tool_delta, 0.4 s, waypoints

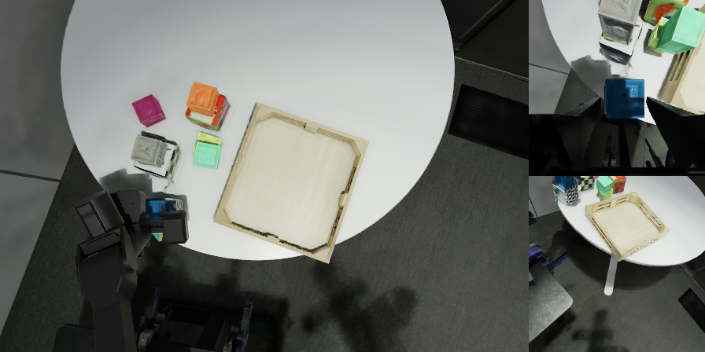R -241 805 -2, -2 94 33, 100 0 6, 68. Camera 942, 0 99 11, 100 0 0

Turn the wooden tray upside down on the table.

R492536457508498459502
